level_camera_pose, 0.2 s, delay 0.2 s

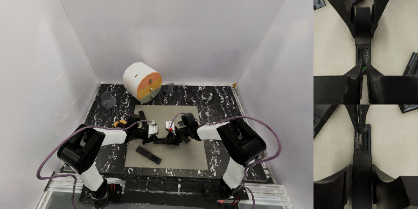R 45 793 353, -87 50 -1, -1 0 100, 34. L -23 771 346, 89 46 2, 1 3 -100, 2. Camera 817, -2 78 62, 100 3 0
R511698338413550499499500600034 L494693337589546502501503400002

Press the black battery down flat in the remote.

R511698338413550499499500600018 L490689338590543502501503400002
